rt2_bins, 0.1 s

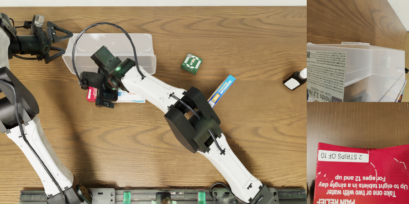R 363 229 18, 0 55 -83, 100 0 1, 92. L 503 333 122, 39 -76 -52, 12 -52 85, 94. Camera 61 34 787, 33 0 -95, 0 -100 0

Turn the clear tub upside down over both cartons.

0 127 127 139 128 129 128 7 128 128 128 128 128 128 1
